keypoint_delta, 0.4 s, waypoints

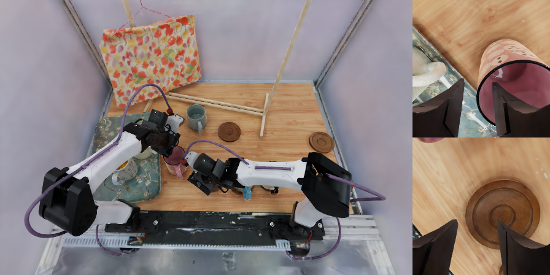R -19 799 268, -46 84 27, 51 0 86, 51. L -171 745 388, 21 89 41, 84 5 -54, 36. Camera 856, -1 86 51, 100 2 0

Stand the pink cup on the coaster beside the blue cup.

R537424611514511485519512493 L499503499503501496496500501
